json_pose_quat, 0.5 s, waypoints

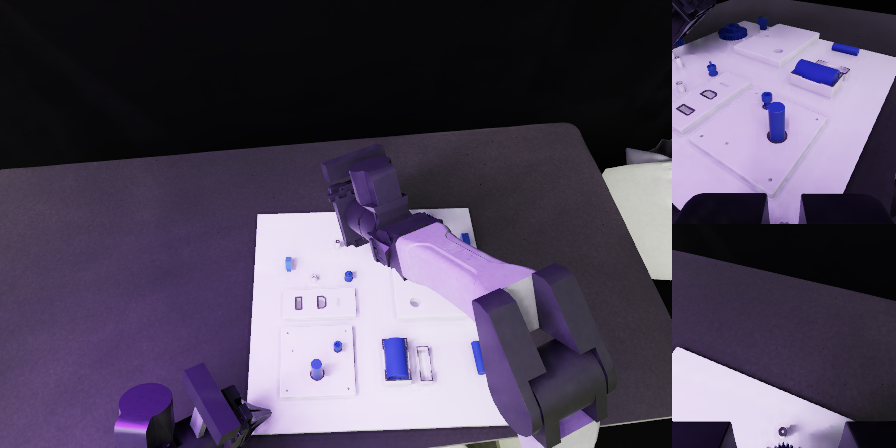R 534 -71 51, 75 25 -61, 32 -95 0, 18. L 244 89 17, 45 -80 -39, -87 -49 0, 0. Camera 14 7 814, 57 -6 -82, -11 -99 0
{"right": {"position": [0.534, -0.071, 0.051], "rotation": [0.071, -0.884, -0.145, -0.438], "gripper": 0.018}, "left": {"position": [0.244, 0.089, 0.017], "rotation": [0.280, 0.718, -0.421, 0.478], "gripper": 0.000}}

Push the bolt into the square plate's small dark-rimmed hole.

{"right": {"position": [0.540, -0.068, 0.052], "rotation": [0.071, -0.886, -0.143, -0.435], "gripper": 0.004}, "left": {"position": [0.240, 0.090, 0.012], "rotation": [0.279, 0.724, -0.421, 0.469]}}
